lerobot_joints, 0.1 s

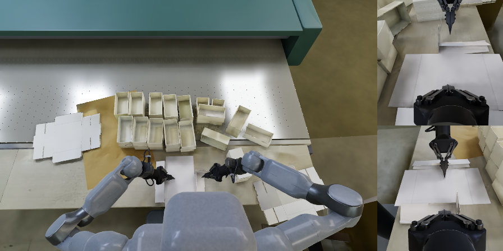R joints 20 20 -83 110 44 -11 -40, 351 -101 50, -2 66 -75, 100 1 -1, 0. L joints 41 -42 11 -106 -4 28 60, 356 52 10, 2 -67 -74, -100 -3 -1, 0. Camera 21 2 1242, 47 -3 -88, -2 -100 2
{"right_j1.pos": 20.5, "right_j2.pos": 19.6, "right_j3.pos": -82.6, "right_j4.pos": 110.4, "right_j5.pos": 44.0, "right_j6.pos": -10.9, "right_j7.pos": -40.3, "right_grip.pos": 0, "left_j1.pos": 41.2, "left_j2.pos": -42.5, "left_j3.pos": 10.9, "left_j4.pos": -106.4, "left_j5.pos": -4.3, "left_j6.pos": 27.8, "left_j7.pos": 59.7, "left_grip.pos": 0}

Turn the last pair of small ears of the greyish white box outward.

{"right_j1.pos": 21.3, "right_j2.pos": 25.0, "right_j3.pos": -80.9, "right_j4.pos": 102.8, "right_j5.pos": 46.0, "right_j6.pos": -9.5, "right_j7.pos": -43.2, "right_grip.pos": 0, "left_j1.pos": 41.2, "left_j2.pos": -42.5, "left_j3.pos": 11.1, "left_j4.pos": -106.3, "left_j5.pos": -4.1, "left_j6.pos": 28.1, "left_j7.pos": 59.8, "left_grip.pos": 0}
